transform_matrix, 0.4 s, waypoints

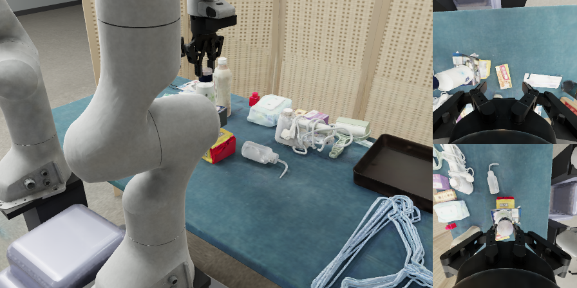R 432 38 272, 1 -1 -100, -100 3 -1, 38. L 436 210 243, 0 0 -100, -1 100 0, 85. Camera -321 -693 653, 63 58 -52, 68 -74 1
right matrix: -0.032 -0.999 0.005 0.432 -0.999 0.032 -0.006 0.038 0.006 -0.006 -1.000 0.272; gripper: 0.038
left matrix: -1.000 -0.014 -0.003 0.436 -0.014 1.000 0.004 0.210 0.003 0.004 -1.000 0.243; gripper: 0.085

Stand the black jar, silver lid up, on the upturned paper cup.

right matrix: -0.019 -1.000 0.000 0.438 -1.000 0.019 0.001 0.053 -0.001 0.001 -1.000 0.266; gripper: 0.028
left matrix: -1.000 -0.018 -0.002 0.436 -0.018 1.000 0.001 0.210 0.002 0.001 -1.000 0.243
